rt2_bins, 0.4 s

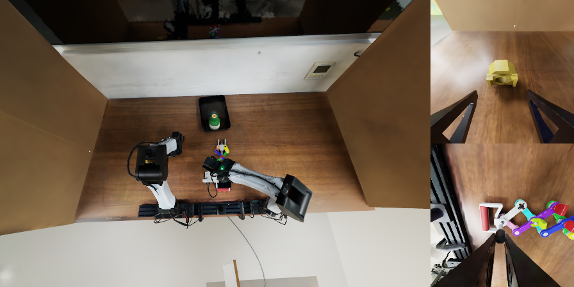R 140 -12 84, 0 0 -100, 100 0 0, 15. L 297 389 56, -5 89 -46, 100 5 -1, 79. Camera 28 26 910, 37 0 -93, -4 -100 -1

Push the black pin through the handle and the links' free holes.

0 128 128 124 129 128 128 255 128 128 128 128 128 128 43
